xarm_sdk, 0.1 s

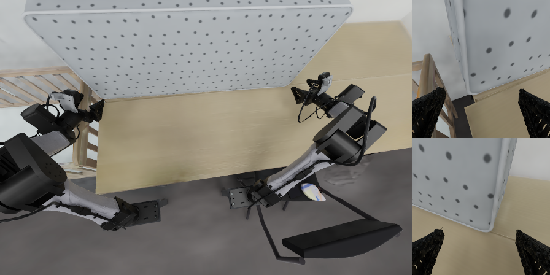R 441 -545 92, 89 35 -29, 36 -93 -2, 94. L 465 370 87, 86 -41 -30, -42 -91 3, 94. Camera 53 -5 711, 29 -11 -95, -14 -99 7
right.set_servo_cartesian([440.6, -544.8, 92.0, -176.5, -72.9, 17.8])
right.set_gripper_position(850)
left.set_servo_cartesian([465.4, 369.9, 86.7, 174.2, -72.7, -19.3])
left.set_gripper_position(850)

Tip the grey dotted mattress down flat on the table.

right.set_servo_cartesian([448.5, -540.5, 98.6, -176.7, -75.3, 20.6])
left.set_servo_cartesian([472.1, 365.5, 96.3, 176.5, -75.0, -23.9])
